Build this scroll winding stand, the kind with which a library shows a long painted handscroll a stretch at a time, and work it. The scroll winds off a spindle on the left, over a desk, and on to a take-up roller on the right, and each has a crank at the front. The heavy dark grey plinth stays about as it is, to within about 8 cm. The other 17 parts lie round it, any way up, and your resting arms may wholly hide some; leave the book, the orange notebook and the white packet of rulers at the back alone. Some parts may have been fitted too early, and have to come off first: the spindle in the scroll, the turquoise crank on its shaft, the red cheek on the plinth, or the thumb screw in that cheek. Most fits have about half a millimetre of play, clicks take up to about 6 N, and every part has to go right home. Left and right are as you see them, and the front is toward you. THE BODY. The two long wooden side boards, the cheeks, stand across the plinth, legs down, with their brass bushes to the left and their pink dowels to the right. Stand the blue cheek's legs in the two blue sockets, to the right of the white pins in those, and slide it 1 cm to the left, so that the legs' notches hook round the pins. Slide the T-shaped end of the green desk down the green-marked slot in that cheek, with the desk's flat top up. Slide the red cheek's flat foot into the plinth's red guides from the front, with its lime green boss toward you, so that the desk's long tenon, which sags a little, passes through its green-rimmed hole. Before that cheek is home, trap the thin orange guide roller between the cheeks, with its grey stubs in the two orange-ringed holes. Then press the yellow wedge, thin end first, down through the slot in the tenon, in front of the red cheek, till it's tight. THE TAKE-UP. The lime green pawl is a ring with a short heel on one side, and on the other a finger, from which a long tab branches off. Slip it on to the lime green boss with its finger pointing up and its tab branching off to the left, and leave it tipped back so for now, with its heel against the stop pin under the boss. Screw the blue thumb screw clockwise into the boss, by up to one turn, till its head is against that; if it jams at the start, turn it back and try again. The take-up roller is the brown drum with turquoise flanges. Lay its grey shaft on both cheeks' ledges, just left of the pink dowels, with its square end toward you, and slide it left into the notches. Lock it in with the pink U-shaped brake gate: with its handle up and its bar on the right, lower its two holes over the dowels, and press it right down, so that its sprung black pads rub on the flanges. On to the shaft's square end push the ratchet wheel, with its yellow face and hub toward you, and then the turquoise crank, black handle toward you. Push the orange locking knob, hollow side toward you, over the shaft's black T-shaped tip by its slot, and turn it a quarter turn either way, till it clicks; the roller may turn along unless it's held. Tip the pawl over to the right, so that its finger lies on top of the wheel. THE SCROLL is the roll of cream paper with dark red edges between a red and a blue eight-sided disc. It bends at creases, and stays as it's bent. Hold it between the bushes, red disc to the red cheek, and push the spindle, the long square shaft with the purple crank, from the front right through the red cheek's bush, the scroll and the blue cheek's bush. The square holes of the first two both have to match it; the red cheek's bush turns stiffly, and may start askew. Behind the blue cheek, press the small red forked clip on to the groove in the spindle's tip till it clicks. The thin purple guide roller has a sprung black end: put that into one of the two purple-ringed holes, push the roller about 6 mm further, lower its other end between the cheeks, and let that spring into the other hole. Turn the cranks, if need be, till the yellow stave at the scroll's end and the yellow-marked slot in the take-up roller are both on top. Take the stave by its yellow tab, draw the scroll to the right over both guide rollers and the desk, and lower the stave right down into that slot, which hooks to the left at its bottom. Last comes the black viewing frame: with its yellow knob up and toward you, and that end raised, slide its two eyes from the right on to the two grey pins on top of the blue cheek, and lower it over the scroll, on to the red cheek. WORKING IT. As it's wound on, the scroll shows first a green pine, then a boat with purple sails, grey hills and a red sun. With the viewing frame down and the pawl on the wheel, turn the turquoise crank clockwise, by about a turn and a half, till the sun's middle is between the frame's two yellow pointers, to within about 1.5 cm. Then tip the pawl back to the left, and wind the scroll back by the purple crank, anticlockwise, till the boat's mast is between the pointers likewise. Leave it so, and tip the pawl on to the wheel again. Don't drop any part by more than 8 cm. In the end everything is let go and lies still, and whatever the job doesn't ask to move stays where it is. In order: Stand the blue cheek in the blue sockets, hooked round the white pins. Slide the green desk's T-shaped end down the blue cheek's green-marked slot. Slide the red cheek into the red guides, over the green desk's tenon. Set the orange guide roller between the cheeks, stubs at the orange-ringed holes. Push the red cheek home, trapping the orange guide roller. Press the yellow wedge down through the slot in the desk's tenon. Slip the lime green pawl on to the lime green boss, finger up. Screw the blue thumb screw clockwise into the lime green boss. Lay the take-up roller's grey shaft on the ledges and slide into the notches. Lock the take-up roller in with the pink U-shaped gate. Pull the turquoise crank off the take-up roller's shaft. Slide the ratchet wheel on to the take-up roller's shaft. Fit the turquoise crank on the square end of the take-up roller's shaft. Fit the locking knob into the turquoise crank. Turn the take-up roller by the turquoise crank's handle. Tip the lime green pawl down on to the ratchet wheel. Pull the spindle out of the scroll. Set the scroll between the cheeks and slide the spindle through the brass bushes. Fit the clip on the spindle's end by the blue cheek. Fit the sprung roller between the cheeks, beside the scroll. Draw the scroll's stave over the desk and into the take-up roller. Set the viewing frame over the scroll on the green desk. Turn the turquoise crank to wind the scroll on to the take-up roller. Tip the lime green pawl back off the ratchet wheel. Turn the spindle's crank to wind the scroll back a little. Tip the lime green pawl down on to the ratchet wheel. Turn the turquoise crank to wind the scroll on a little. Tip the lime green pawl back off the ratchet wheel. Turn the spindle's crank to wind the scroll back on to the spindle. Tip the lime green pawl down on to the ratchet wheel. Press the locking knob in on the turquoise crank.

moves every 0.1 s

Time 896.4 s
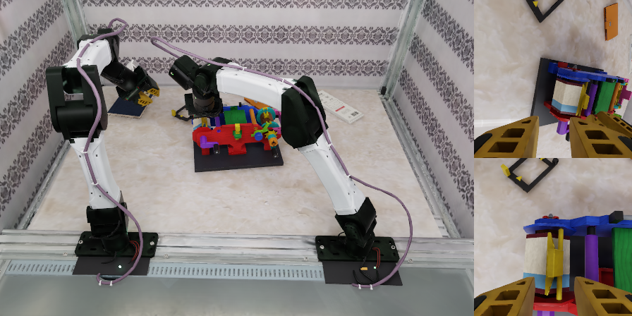C544 R472669475490581558599500517028 L436658479553578535574438527020

R503500502504505497500
R503498503504504497500
R502498503504503497500
R502498503504503497500
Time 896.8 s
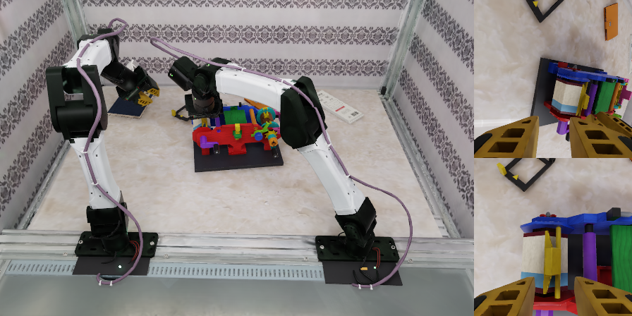C544 R473669475492581558599499515028 L436658479553578535574438527020

R501498503504503498500
R501500502503502498500
R501500502
hold
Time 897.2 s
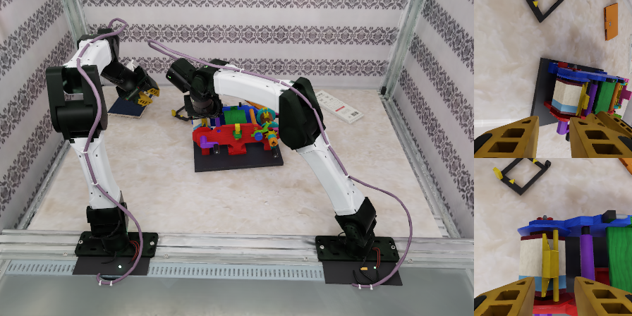C544 R473669476495579561599497513028 L436658479553578535574438527020

hold
hold
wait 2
R498503505
R496506509501499501500
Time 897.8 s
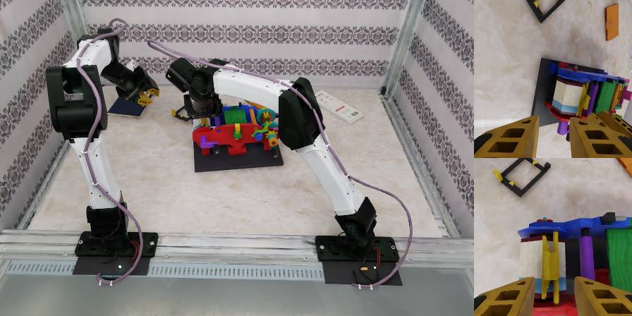C544 R473669476495579561599497513028 L436658479552578535574438527020

R495508511
R497507509
R496506510
R496503512502499502500
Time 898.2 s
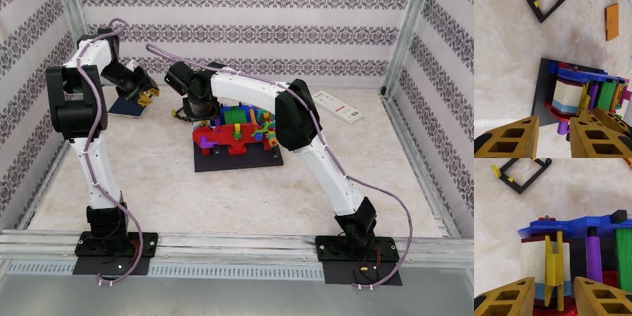C544 R472672477496579561599496512028 L436658479552578535574438527020

R496501513503499502500
R497502510502499501500
R498503507501499500500
R499503504
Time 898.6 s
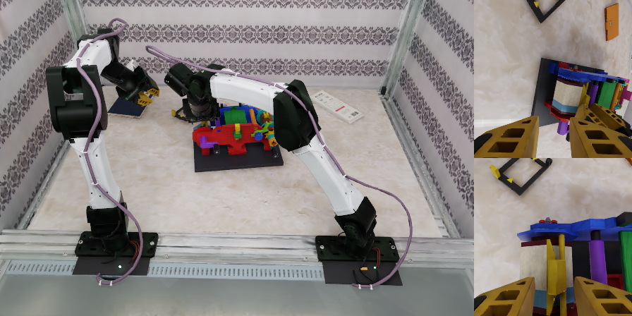C544 R471673478496579561599496512028 L436658479552578535574438527020

R499501504
R500501504
R500501504
R500501504
R500501504
R500501504
R501501504
